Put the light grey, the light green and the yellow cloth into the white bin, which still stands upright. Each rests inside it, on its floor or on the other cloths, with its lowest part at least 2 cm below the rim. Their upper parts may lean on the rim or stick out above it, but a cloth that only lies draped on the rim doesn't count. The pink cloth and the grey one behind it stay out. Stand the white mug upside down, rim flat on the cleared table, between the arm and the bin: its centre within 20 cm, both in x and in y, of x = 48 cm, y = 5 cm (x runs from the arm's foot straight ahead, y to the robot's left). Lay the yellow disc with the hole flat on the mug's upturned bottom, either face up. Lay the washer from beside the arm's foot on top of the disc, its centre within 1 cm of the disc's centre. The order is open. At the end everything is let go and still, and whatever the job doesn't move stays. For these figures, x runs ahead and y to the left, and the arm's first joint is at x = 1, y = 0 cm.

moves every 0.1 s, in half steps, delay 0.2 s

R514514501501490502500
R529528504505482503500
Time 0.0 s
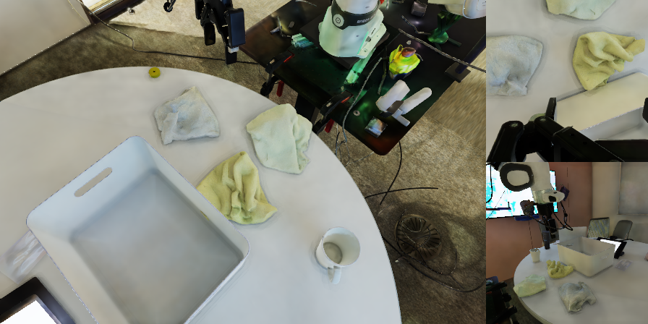C563 R493616367500596471550475417088e584510450

R548544504507470505500
R561554504509464505500
R566558505509460508500
R568560506511458509500
R567560509509456511500
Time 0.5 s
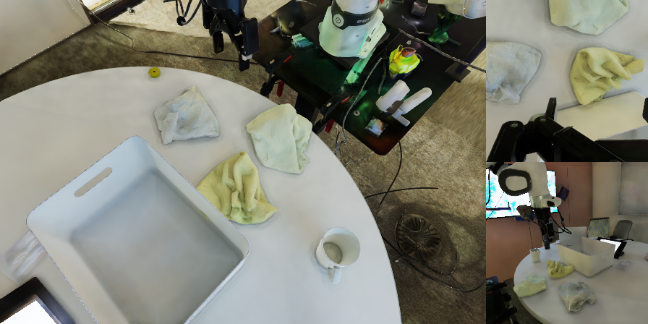C563 R501624367504597475563478426088e584510450

R567558509509456511500
R566558510509456511500
R566556510509456511500
R567556509509456511500
R566556507509456511500
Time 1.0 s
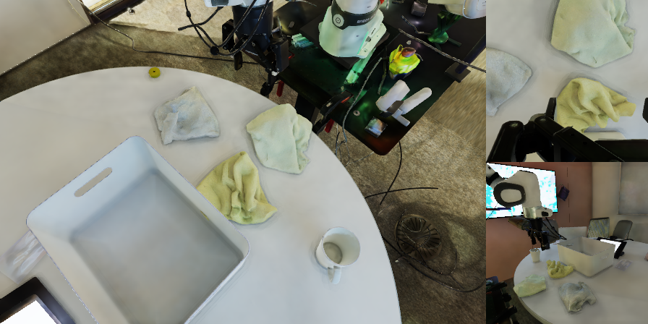C563 R513636369506598483582485444088e584510449

R566558507511456509500
R563560507511456509500
R560564507511456509500
R558566507511456509500
R551566505509458508500
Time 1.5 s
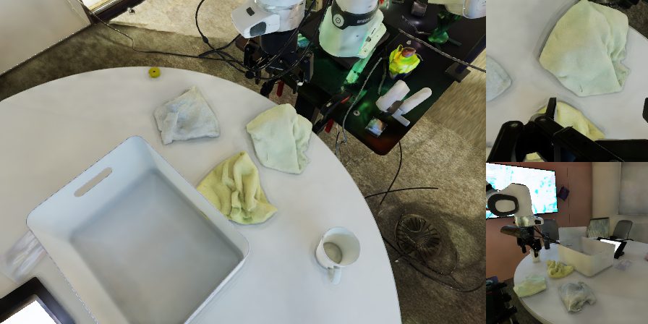C563 R526646370505599491594492467088e583510447

R541562502508462509500
R530554501506466508500
R518538500504476505500
R512532498503480503500
R506526498503482503500
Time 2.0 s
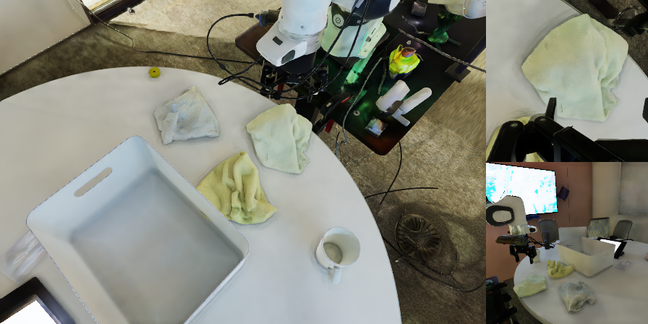C563 R534657371503600497599497488088e580510441

R506526498503484503500
R507524496503486503500
R507522496501486504500
R507522496501486504500
R507520496501488504500
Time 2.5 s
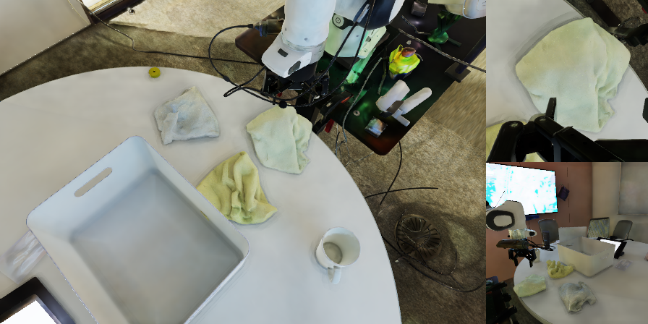C563 R535662372502600499600498496088e577510436

R509518498503488503500
R506512498501492502500
R503506497500494503500
R501502494
R501500494
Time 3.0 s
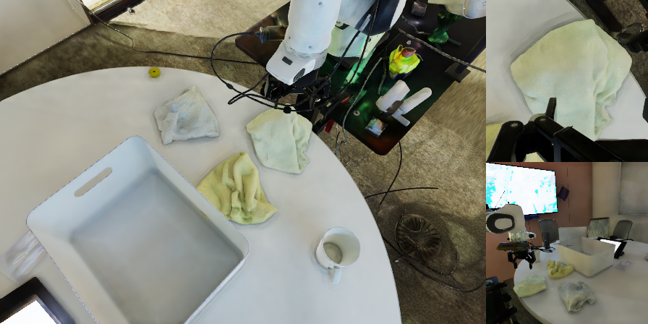C563 R536665372501600501600499501088e575510433

R502500496
R500500497
hold
hold
hold
